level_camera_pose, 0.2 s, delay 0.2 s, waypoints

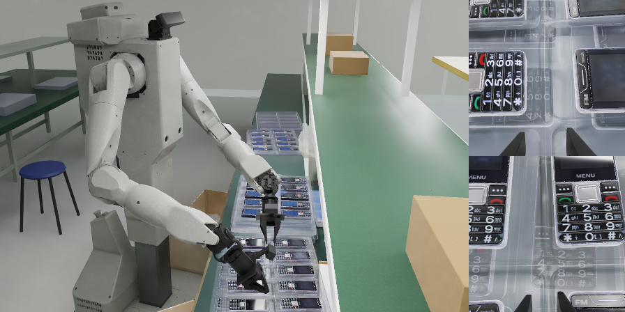R 90 839 1160, 64 77 -1, -2 0 -100, 15. L 126 838 1431, -2 70 -72, -100 0 4, 25. Camera 920, 0 34 94, 100 0 0
R523710540564577499498500400015 L532709608498570428400500504025

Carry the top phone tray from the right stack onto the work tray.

R522713540564577498497500400016 L532714608498570429400501504024
